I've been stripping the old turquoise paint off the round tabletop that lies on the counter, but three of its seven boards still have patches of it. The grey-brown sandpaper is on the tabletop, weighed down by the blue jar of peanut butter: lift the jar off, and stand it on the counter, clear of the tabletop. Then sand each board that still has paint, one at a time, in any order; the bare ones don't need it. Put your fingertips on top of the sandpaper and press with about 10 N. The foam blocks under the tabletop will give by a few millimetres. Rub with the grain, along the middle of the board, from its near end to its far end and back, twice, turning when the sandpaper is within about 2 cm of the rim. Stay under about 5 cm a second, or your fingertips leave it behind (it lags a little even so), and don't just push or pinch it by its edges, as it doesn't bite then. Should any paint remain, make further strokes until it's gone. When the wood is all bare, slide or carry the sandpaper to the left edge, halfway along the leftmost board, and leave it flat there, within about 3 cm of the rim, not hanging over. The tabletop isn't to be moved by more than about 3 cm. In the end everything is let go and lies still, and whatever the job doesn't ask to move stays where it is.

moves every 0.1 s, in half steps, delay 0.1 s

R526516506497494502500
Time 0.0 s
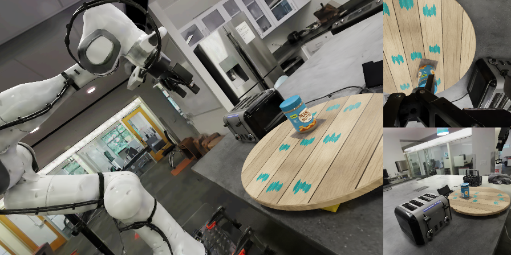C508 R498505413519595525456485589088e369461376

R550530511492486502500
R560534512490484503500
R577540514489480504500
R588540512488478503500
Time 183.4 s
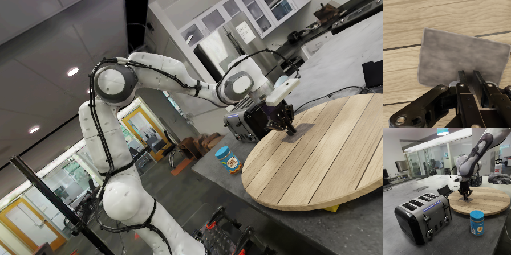C508 R550592436502600497405501467015e453462411

R446508462496496505500
R446508462496496505500
R446508462496496505500
R446508462496496505500
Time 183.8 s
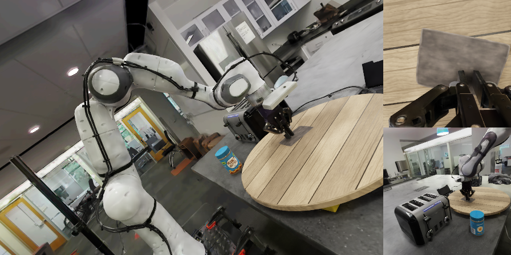C508 R546592434502600497405501468015e450460410

R445508460497496506500
R448508461497496506500
R448508461494494506500
R448510461494494506500
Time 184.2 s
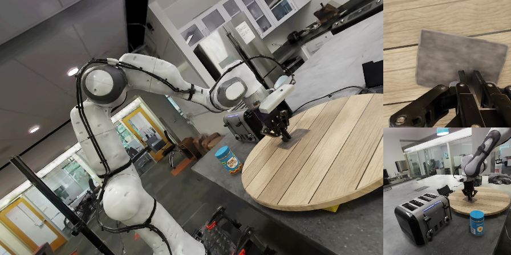C508 R542592432502600497405501468015e447458409

R448510461496494505500
R446510462497496506500
R454508464497496506500
R455508466497496506500
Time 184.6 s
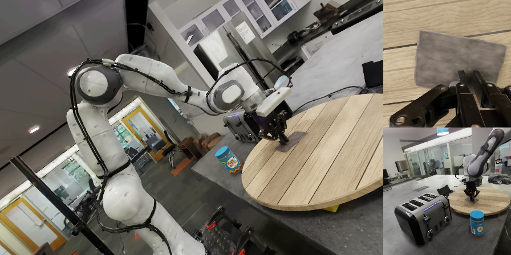C508 R538592430502600496405501468015e445457408

R458510467496496505500
R459510468496494505500
R471510473496494505500
R481508479497494506500
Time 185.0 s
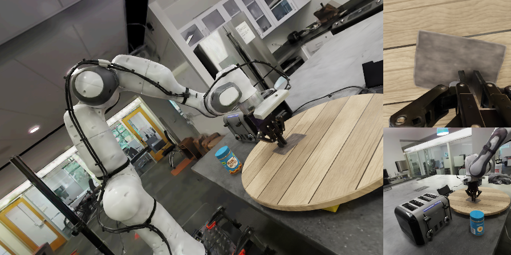C508 R535592428502600496405501468015e443456407

R490508483497496506500
R491508484497496506500
R491508484497496506500
R491508484497496506500
R491508484497496506500
R491508484497496506500
R491508484497496506500
R491508484497496506500
R491508484497496506500
R491508484497496506500
R491508484497496506500
R491508484497496506500
R491508484497496506500
R491508484497496506500
R491508484497496506500
R481508479495496507500
R471508473495498507500
R460510467493498508500
R451510463494500510500
R445508460494500510500
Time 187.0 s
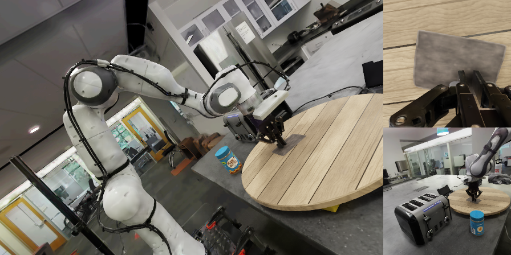C508 R534592428502600496405501468015e442455407

R442508459493502508500
R440508460495502507500
R440508460495502507500
R443510461495502507500
